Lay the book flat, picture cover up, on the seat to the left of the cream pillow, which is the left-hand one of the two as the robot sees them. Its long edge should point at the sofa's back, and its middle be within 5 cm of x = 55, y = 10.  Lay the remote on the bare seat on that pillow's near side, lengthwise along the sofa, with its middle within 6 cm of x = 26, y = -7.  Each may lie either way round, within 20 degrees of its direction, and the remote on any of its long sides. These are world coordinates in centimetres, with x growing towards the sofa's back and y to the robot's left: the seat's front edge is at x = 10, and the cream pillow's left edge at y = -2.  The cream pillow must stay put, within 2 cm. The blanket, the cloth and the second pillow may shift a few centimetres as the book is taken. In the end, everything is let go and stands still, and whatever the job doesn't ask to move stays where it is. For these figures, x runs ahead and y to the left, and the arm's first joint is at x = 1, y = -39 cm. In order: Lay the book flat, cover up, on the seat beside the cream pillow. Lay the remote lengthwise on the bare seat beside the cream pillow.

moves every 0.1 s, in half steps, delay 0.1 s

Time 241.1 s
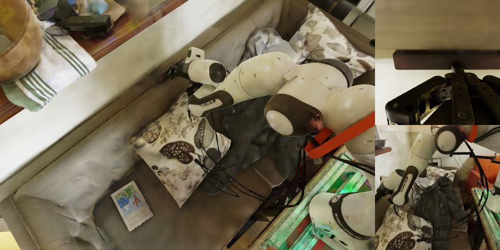C568 R482710411448565556427501431000e571608312

hold
hold
hold
hold
R497500503
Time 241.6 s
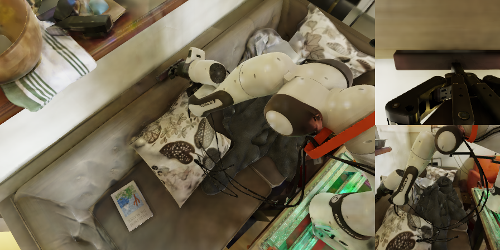C568 R482710411448564556427501432000e571608312

R494498505
R491496508
R487494512
R484492515
R482492516
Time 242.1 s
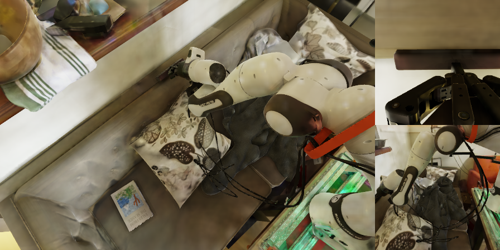C568 R481710411448564557427500432000e571609312

R482492516
R482494516
R482496516
R481496517
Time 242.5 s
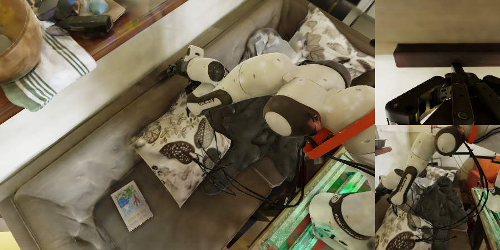C568 R480709413448564557427501432000e571610312

R481498517
R481498515
R482498513
R482498513
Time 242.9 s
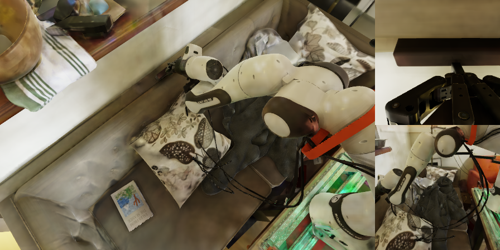C568 R479708415448564557427501432000e571611312

R485496511
R487492509
R487484506
R488476505
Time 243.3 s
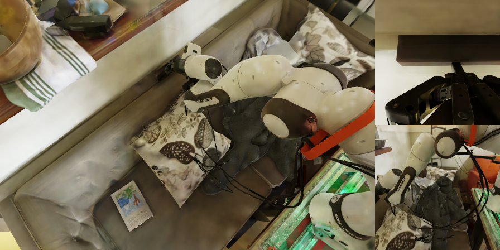C568 R478708416448564557427501432000e571613312

R490470504
R493466501
R494470500
R496476498
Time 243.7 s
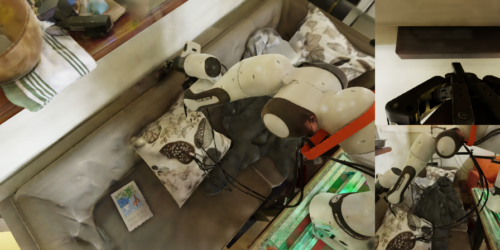C568 R477705417448562558427501432000e571612312

R497484494
R497488494
R499490493
R499490493
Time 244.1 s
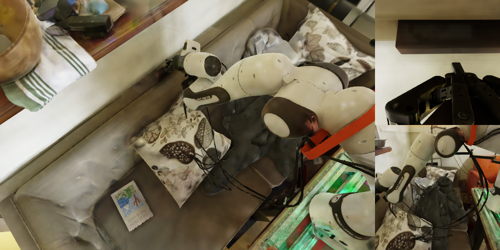C568 R477705417448563558427501432000e571611312

R499488493
R502492496
R504496496
R506500497
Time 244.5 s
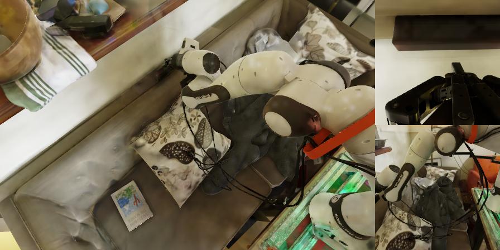C568 R476703416448564556427500432000e571609312

R507504499
R504504502
hold
hold
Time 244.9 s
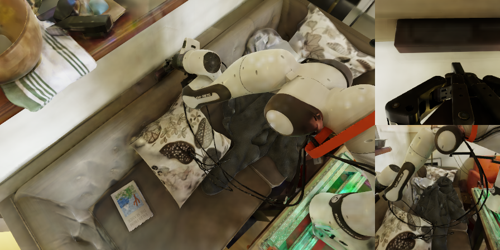C568 R477703416449565556427500432000e571608312

R497498503
R497498503
hold
hold
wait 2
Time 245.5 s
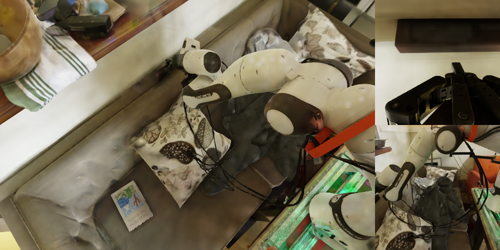C568 R477703416449565556427501432000e571608312

R497498503
R497498503
R507486505504492496500
R515476508508484490500
R518478505511474482514
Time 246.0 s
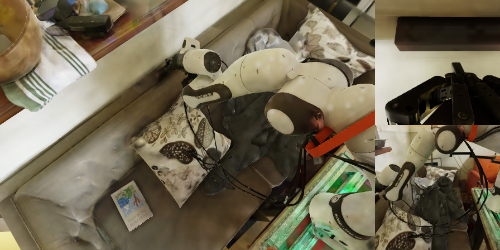C568 R477703416448565555428502430000e572608313

R521484503511468474507
R519496491510464469509
R514502485510462467500
R512506481510460467507
